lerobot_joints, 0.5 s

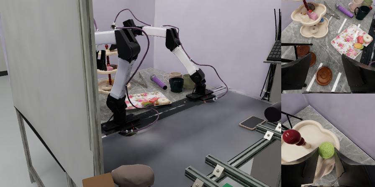R joints 21 133 135 -27 -26 -6, 569 -12 272, 61 70 -37, 73 -68 -8, 45. L joints 26 72 65 -76 70 83, 250 270 247, 45 -83 -34, -88 -47 0, 85. Camera -881 879 583, 73 -58 -36, -62 -78 0
{"right_j1.pos": 21.2, "right_j2.pos": 133.3, "right_j3.pos": 134.8, "right_j4.pos": -27.2, "right_j5.pos": -25.9, "right_j6.pos": -5.9, "right_grip.pos": 52, "left_j1.pos": 25.8, "left_j2.pos": 72.4, "left_j3.pos": 64.7, "left_j4.pos": -76.2, "left_j5.pos": 69.9, "left_j6.pos": 83.0, "left_grip.pos": 97}

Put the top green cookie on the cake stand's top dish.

{"right_j1.pos": 21.6, "right_j2.pos": 133.5, "right_j3.pos": 134.0, "right_j4.pos": -24.1, "right_j5.pos": -28.5, "right_j6.pos": -5.4, "right_grip.pos": 65, "left_j1.pos": 25.8, "left_j2.pos": 72.4, "left_j3.pos": 64.7, "left_j4.pos": -76.2, "left_j5.pos": 69.9, "left_j6.pos": 83.0, "left_grip.pos": 99}
